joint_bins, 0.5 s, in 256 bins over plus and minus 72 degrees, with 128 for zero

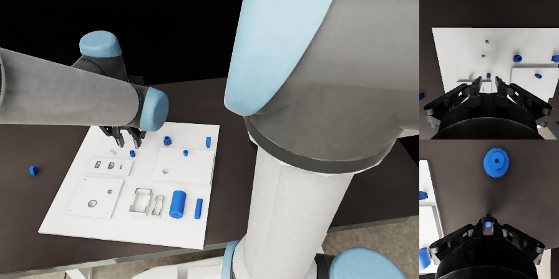R joints -198 -89 139 -141 -90 -3, 382 -236 46, 0 0 -100, -26 -96 0, 15. L joints -210 -75 119 -134 -90 -15, 490 123 64, 0 0 -100, -26 -97 0, 35. Camera -127 -14 708, 67 -8 -74, -15 -99 -2

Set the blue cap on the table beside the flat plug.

129 123 124 137 128 128 102 128 133 130 120 128 128 88
